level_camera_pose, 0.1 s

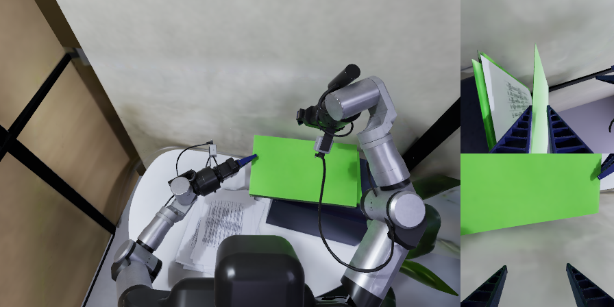R 249 812 560, -12 95 29, -97 -17 15, 69. L 79 977 545, 85 -8 52, 8 -95 -29, 19. Camera 1306, -1 87 50, 100 1 0
R562703390488595529403483515069 L520744386585492552508405471019

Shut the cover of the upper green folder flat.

R562703390488595529403483515070 L519748387584491554503402480018
